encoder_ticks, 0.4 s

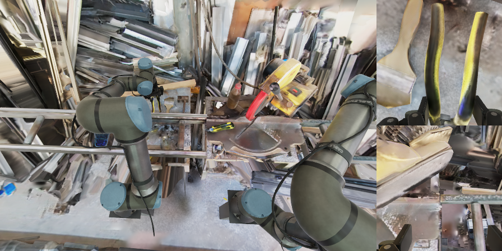R joints -130 -84 -92 -74 107 -37, 376 -690 419, 47 0 -88, 0 -100 0, 88. L joints -84 -117 -96 -56 90 165, 637 238 73, 0 0 -100, -35 94 0, 54. Camera -101 -21 1034, 49 2 -87, 4 -100 0
573,1090,1006,1209,3270,1630,88,1090,717,960,1411,3067,3929,54

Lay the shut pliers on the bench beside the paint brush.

573,1090,1006,1209,3270,1630,88,1096,695,890,1505,3063,4038,13
